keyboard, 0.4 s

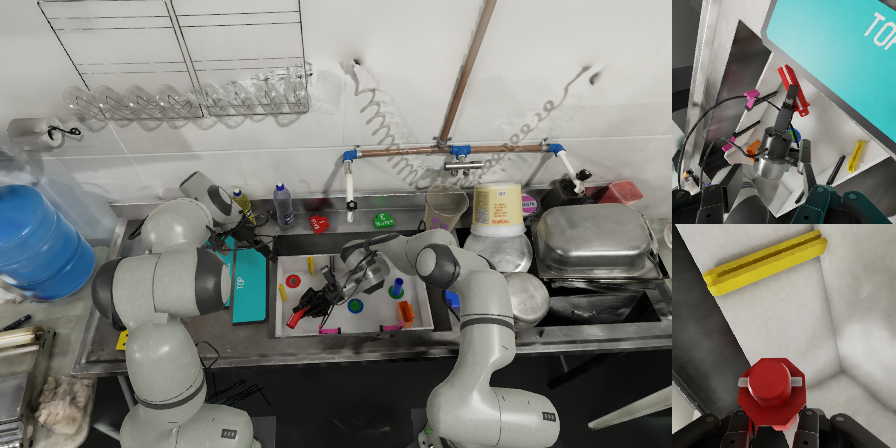R -132 1344 539, -87 27 -40, 39 88 -26, 33. L -208 1107 632, 54 81 -24, -50 53 68, 58. Camera 1250, 0 83 56, 100 0 0

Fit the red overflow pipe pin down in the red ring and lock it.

R> a4 r21 w6 k15 e8 l2 x33
